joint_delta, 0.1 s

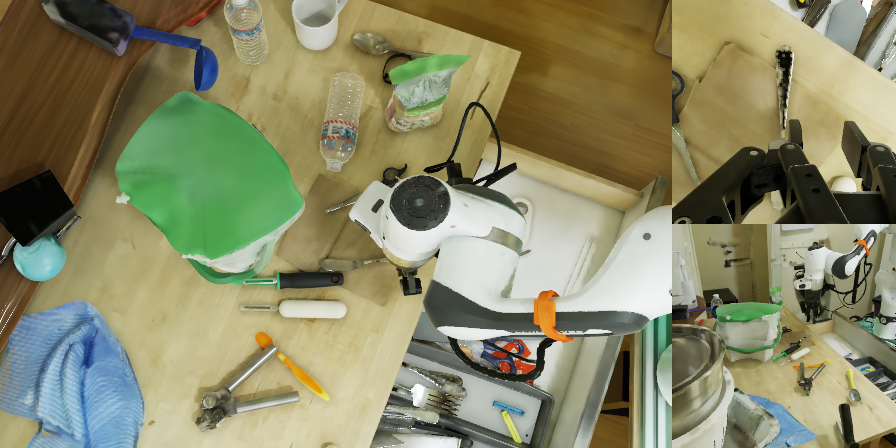R joints -4 6 -6 -120 -1 126 -23, 551 -106 106, -1 -1 -100, -22 97 -1, 34. Camera 614 158 1310, 4 -25 -97, -99 -11 -1

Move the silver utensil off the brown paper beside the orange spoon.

R491554499540516517477500
